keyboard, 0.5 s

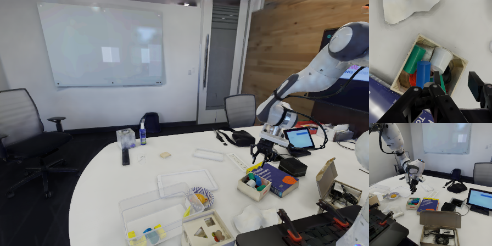R 414 540 828, -29 93 -24, -91 -19 37, 42. Camera 720, 1 36 93, 100 -3 0

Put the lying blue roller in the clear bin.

> d24 f45 s3 k1 q3 j3
